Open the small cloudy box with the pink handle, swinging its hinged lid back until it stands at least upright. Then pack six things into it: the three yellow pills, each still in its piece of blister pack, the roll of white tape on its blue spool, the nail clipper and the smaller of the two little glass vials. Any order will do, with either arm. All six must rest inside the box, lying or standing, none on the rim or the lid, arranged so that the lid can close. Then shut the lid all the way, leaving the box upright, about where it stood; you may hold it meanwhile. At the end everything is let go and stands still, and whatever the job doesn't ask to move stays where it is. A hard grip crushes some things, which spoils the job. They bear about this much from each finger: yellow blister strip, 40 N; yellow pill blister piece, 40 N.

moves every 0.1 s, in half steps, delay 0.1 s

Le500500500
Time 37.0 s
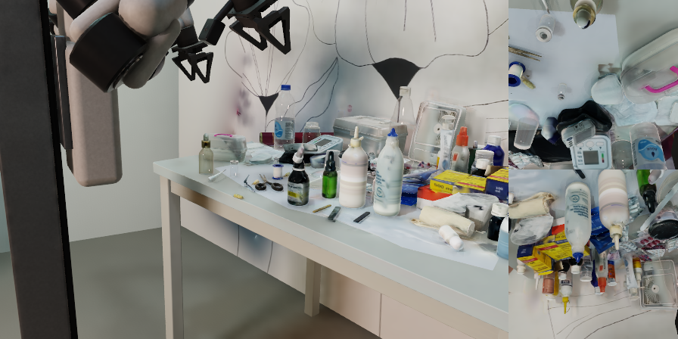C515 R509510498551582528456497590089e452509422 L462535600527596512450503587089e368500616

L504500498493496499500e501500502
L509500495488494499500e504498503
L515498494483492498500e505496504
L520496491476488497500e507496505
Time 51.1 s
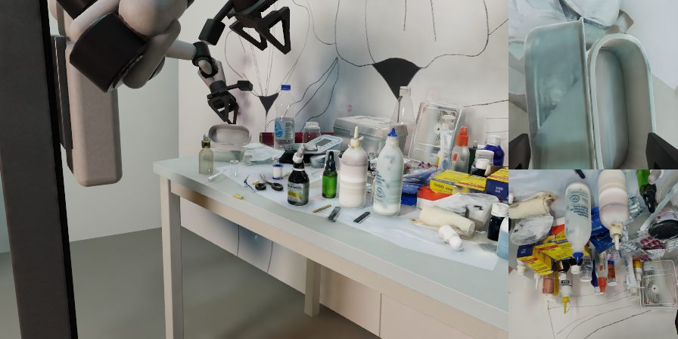C515 R509510498551582528456497590089e452509422 L479572657530582451465462415060e404501622

L488472477531516504490
L484474479531518504494
L483472482533516503492e464442501
L487468480533516503495e470442498
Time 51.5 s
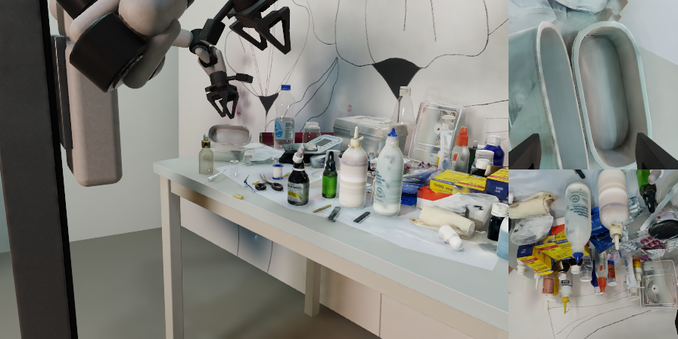C515 R509510498551582528456497590089e452509422 L477569651523590464454478414049e396494623

L494472494521510500500
L498480510509502500500
L494496514
L496498509
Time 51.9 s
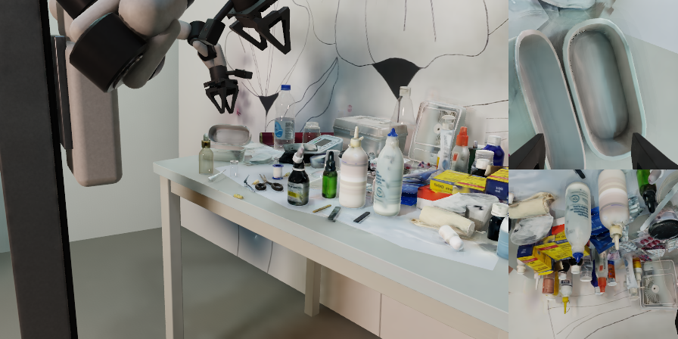C515 R509510498551582528456497590089e452509422 L477565649521594473449487415045e392488623

L496498505
L496498505
L497498504
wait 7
L516506475504504500500
L533512451507508501500
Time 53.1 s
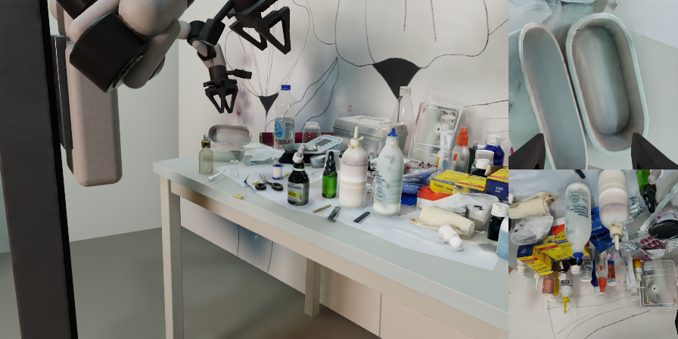C515 R509510498551582528456497590089e452509422 L476565650520595475450488414045e393488623

L545512435509512500500
L552508431508512498500
L550508437511512499500
L550508437510512497500
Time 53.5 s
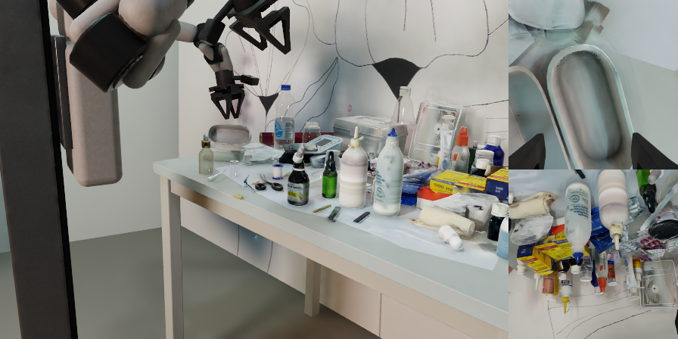C515 R509510498551582528456497590089e452509422 L483568638517597481445493417045e397490623

L550508432508512498500
L550510432509512500500
L551508434508512498500
L552506431507512496500
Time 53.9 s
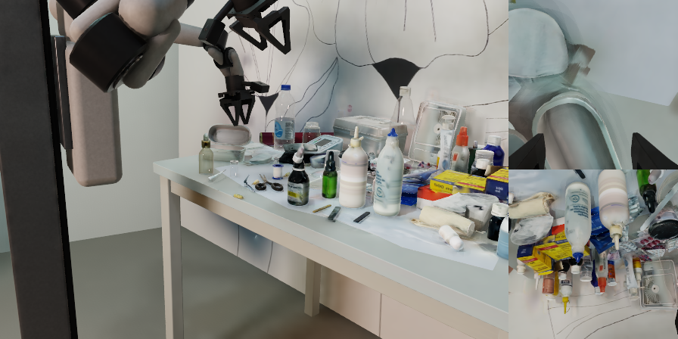C515 R509510498551582528456497590089e452509422 L491571626515598485439497421045e404494622

L551508434510512497500
L550508432511512499500
L551508430508512498500
L553506433508512498500
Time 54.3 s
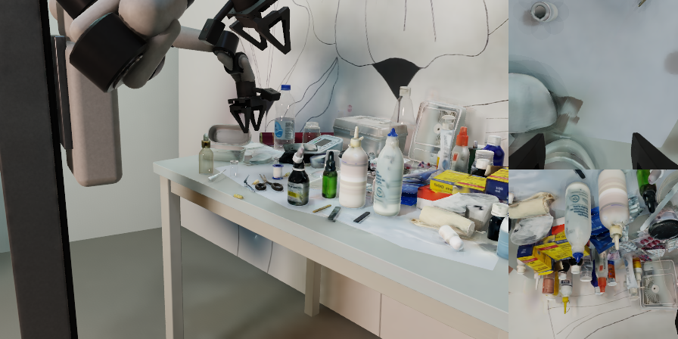C515 R509510498551582528456497590089e452509422 L499573614513599491434502425045e412498619

L548508438508512498500
L548510433508512498500
L548510433510510497500
L545508440508510498500
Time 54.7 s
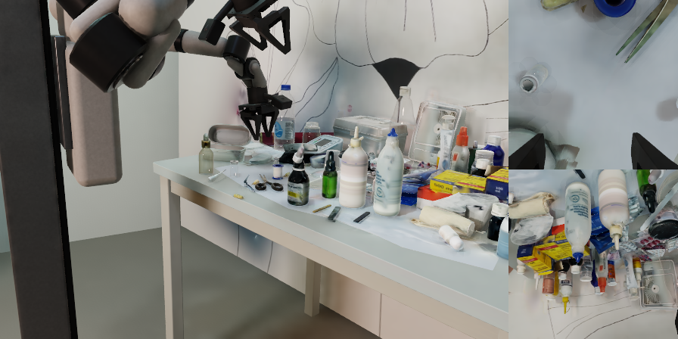C515 R509510498551582528456497590089e452509422 L507576603513599497429507430045e421501616

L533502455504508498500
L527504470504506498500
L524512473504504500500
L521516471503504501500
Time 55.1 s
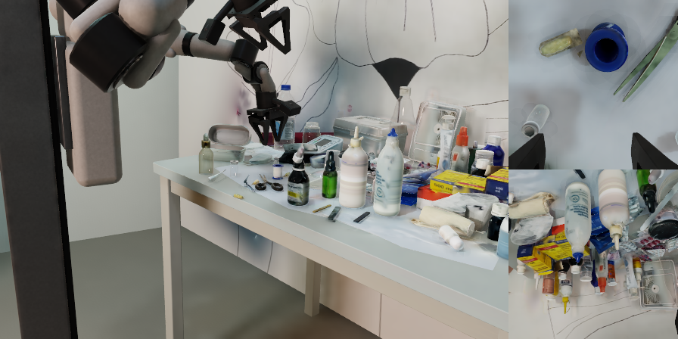C515 R509510498551582528456497590089e452509422 L512578598512599501426509433045e428503612

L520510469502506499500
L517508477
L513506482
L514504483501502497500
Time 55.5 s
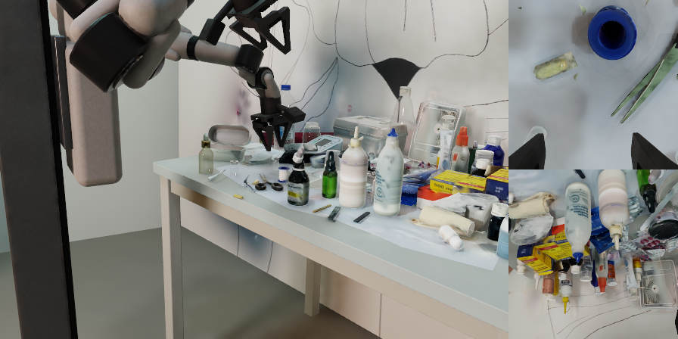C515 R509510498551582528456497590089e452509422 L514580594512599501425510435045e431504609

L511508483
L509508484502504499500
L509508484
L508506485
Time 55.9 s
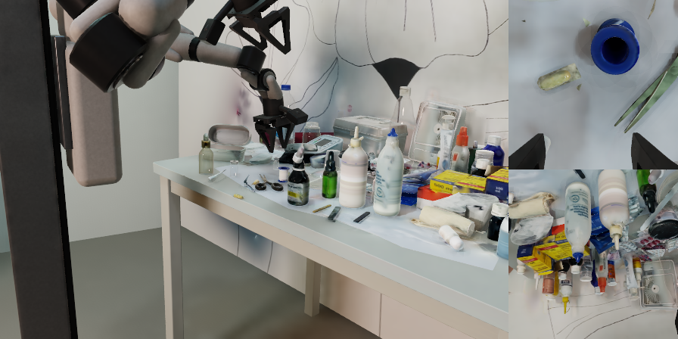C515 R509510498551582528456497590089e452509422 L515581593512599503424511435045e432505608

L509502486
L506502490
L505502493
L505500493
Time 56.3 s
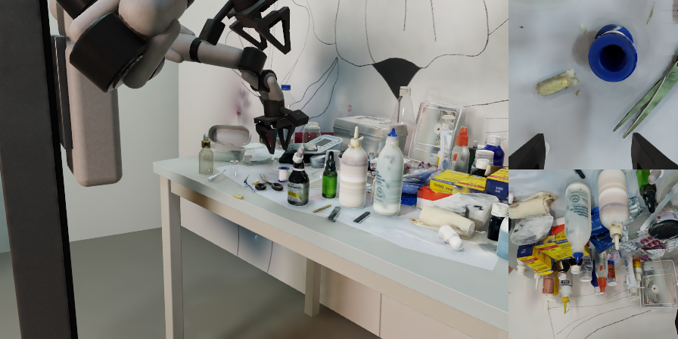C515 R509510498551582528456497590089e452509422 L516581592512599503424511436045e433505608

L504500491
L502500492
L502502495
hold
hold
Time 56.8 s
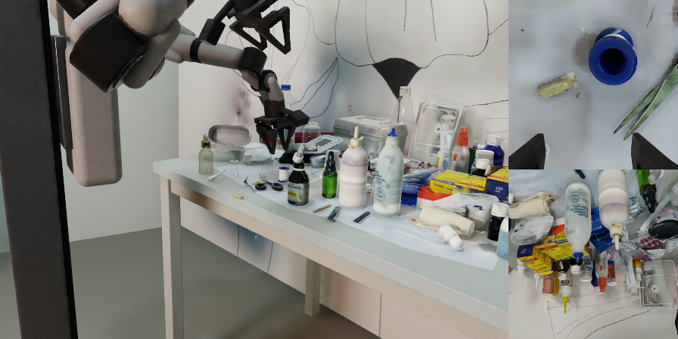C515 R509510498551582528456497590089e452509422 L516582591513599503424511436045e434506607

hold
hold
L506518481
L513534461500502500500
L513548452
